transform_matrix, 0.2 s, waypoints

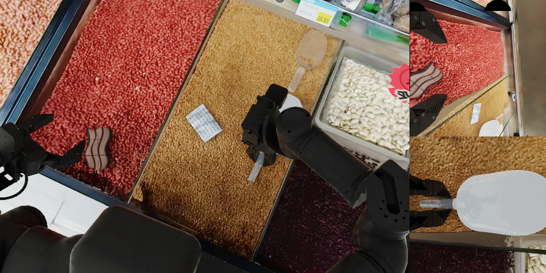R 397 -155 25, -13 -17 -98, -12 -97 19, 24. L 272 345 130, 79 -22 -57, -28 -96 -2, 108. Camera 134 -78 1083, 24 9 -97, 36 -93 0
right matrix: 0.984 -0.119 -0.134 0.397 -0.141 -0.975 -0.172 -0.155 -0.110 0.188 -0.976 0.025; gripper: 0.024
left matrix: 0.547 -0.278 0.790 0.272 -0.174 -0.960 -0.218 0.345 0.819 -0.018 -0.574 0.130; gripper: 0.108

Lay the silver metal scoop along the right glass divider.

right matrix: 0.987 -0.095 -0.131 0.399 -0.117 -0.977 -0.177 -0.157 -0.111 0.190 -0.975 0.016; gripper: 0.000
